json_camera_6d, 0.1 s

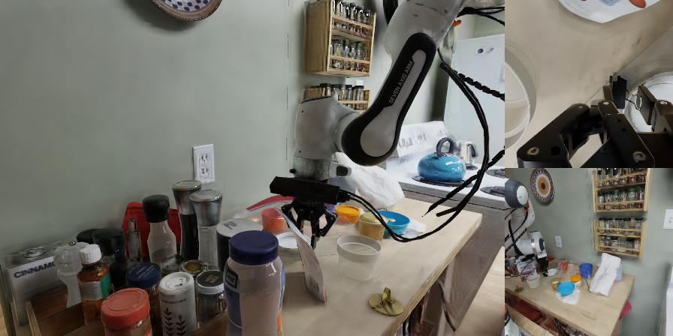R 133 184 711, -2 97 23, -86 -14 49, 30. Camera 368, -1 -98 -21
{"arm": {"position": [0.133, 0.184, 0.711], "rotation": [-0.504, 0.193, -0.842, -0.864, -0.136, 0.486], "gripper": 0.030}}

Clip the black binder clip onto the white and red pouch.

{"arm": {"position": [0.137, 0.155, 0.702], "rotation": [-0.504, 0.193, -0.842, -0.864, -0.126, 0.488], "gripper": 0.000}}
